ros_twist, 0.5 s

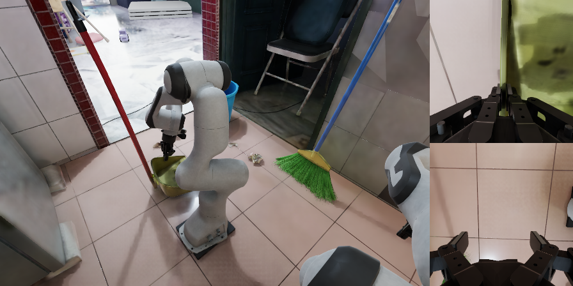R 337 -251 322, 3 -1 -100, -100 -2 -3, 85. L 17 700 71, -37 -8 -93, 2 -100 8, 6. Camera -304 -142 917, 48 59 -65, 78 -63 0

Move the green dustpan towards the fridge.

right_twist: {linear: {x: 0.000, y: 0.000, z: 0.000}, angular: {x: 0.00, y: 0.00, z: 0.00}}
right_gripper: {position: 0.085}
left_twist: {linear: {x: -0.035, y: 0.050, z: 0.043}, angular: {x: 0.00, y: 0.01, z: -0.13}}
left_gripper: {position: 0.000}
